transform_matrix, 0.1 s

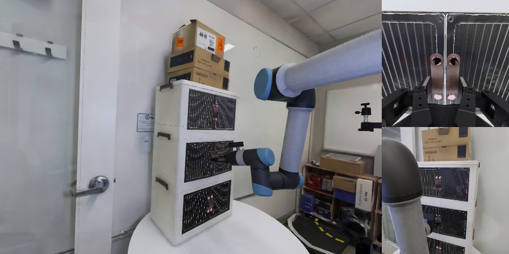R 752 -3 421, 96 13 -26, 14 -99 0, 41. Camera 92 558 623, 86 -50 -3, -50 -86 5
matrix: 0.255 0.139 0.957 0.752 0.035 -0.990 0.135 -0.003 0.966 -0.001 -0.258 0.421; gripper: 0.041

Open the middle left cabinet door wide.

matrix: 0.252 0.147 0.956 0.739 0.038 -0.989 0.142 -0.003 0.967 0.000 -0.255 0.423; gripper: 0.006
